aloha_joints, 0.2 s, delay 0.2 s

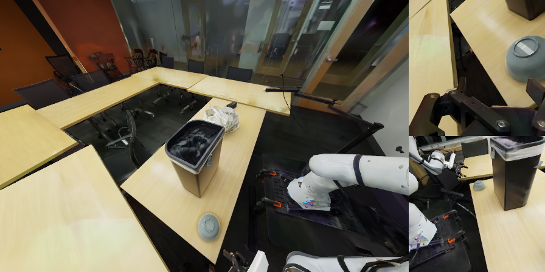R joints -79 -39 133 -119 -58 143 -12, 466 427 141, 82 -27 -50, -53 -67 -52, 84. Camera 512 407 828, 20 -67 -71, -96 -27 -2
[-1.370, -0.689, 2.324, -2.086, -1.019, 2.502, -0.216, 1.00]

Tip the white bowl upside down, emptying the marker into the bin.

done
